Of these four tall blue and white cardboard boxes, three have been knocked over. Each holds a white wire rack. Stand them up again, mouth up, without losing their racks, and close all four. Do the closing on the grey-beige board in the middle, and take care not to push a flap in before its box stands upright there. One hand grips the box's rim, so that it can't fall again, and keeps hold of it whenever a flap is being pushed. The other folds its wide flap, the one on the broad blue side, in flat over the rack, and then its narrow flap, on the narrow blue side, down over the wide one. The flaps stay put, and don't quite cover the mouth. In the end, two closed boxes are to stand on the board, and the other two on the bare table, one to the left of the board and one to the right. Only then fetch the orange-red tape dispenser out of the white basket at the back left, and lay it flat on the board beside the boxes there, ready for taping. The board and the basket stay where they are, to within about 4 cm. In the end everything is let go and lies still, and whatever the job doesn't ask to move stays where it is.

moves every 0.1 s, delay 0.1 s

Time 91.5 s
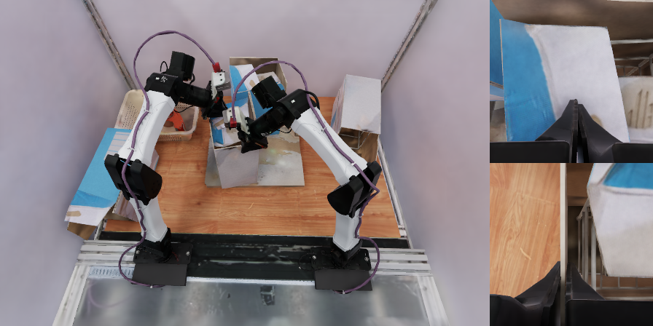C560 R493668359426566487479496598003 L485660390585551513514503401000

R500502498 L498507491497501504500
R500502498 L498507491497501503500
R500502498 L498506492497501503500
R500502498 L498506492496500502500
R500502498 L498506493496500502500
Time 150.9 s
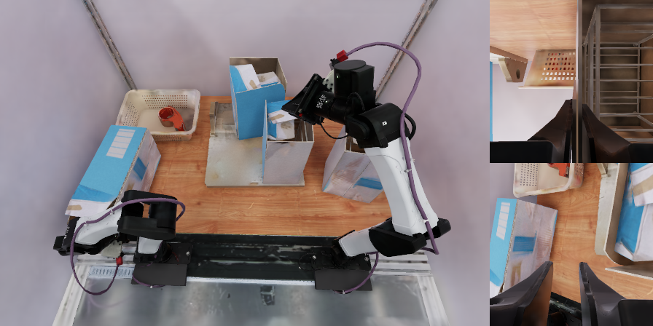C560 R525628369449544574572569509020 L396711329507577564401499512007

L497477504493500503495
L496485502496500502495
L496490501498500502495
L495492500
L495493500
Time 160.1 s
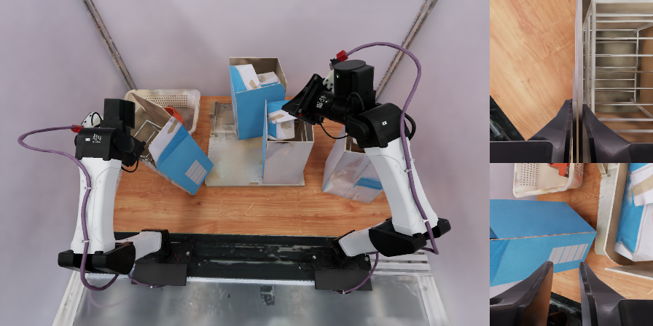C560 R525628369449544574572569509020 L413661351459578547553479582007

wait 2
R496499507502500501500 L506499497498505501495
R491499515503500502500 L511498495496511502495
R482507528504500502489 L522492500496520503495
R474514539504500503489 L532484507497529505495
R473522539503500502482 L541480520499534506495
R475523535502500501490 L545481530500536506495
R483516523502500501500 L547485535501536507495
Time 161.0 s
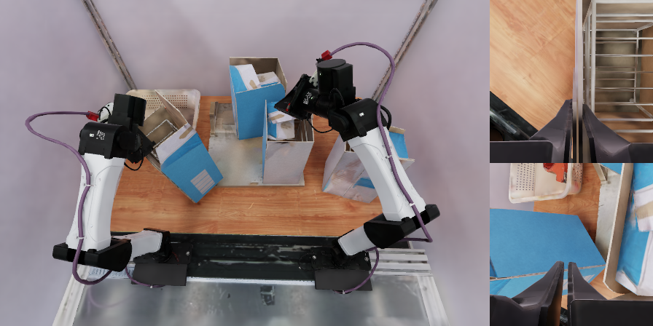C560 R519637379449545573572568508002 L423658354469579554575485565007

R489509515502500501500 L549487539502537507495
R495502508 L554486542505537507495
R497498504 L558484543506537506495
R497496502 L562485546507534505495
R498496502 L564486547508532505495
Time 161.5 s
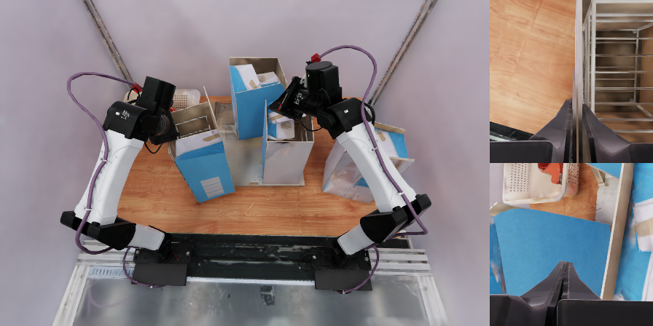C560 R516642383449546573573568508000 L442656367488579561596495526007

R498496501 L556490544508525503495
R498496501 L548493539507520502495
R498497501 L532492532507512501495
R499497500 L521489527508507500495
L512488518508504499495
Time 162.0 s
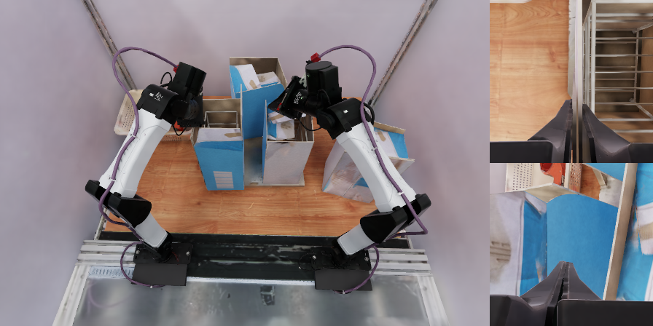C560 R515641384448545573572569509000 L459657381500577564600500499007

L508487511507503498495
L506487507506502498495
L505488506506501498495
L505488505505501498495
L505489505505501498495
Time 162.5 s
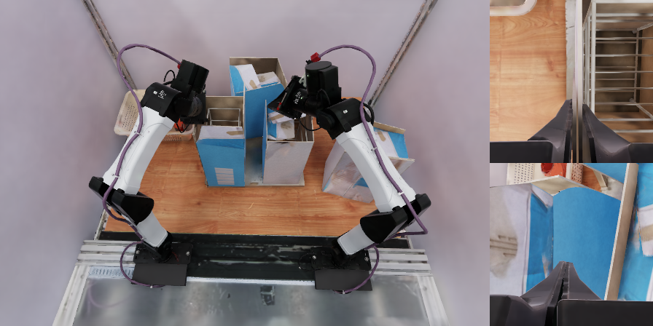C560 R515641384448544573572569509000 L461657383501576565600500497007

L505489505505501498495
L504493504504501498495
L503496502
L501498501
hold
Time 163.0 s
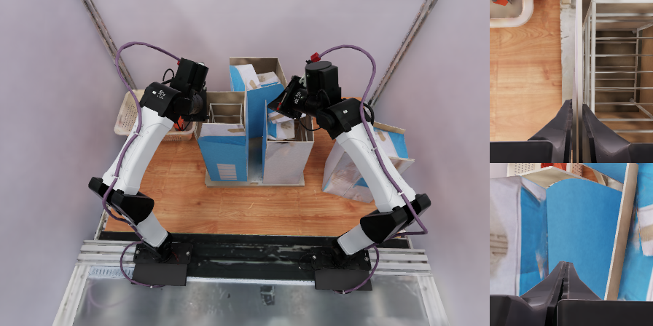C560 R515641384449544573572569509000 L462654385504573569600498496007

hold
L499500498
hold
hold
hold
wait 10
